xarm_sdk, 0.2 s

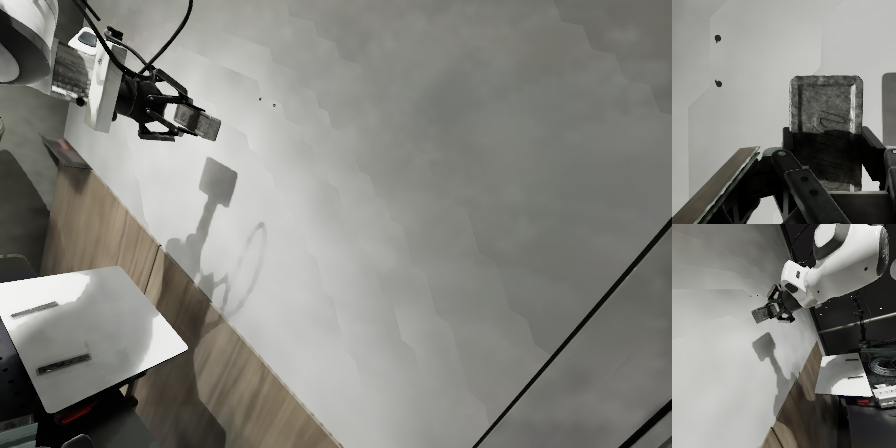R 498 135 446, 96 -29 1, 1 -1 -100, 50. Camera 107 -449 522, 89 39 -24, 46 -78 43
arm.set_servo_cartesian([498.4, 135.0, 445.9, -89.4, -0.6, -107.0])
arm.set_gripper_position(478)

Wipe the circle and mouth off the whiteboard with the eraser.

arm.set_servo_cartesian([485.1, 130.4, 443.8, -89.4, 0.1, -107.1])
arm.set_gripper_position(92)
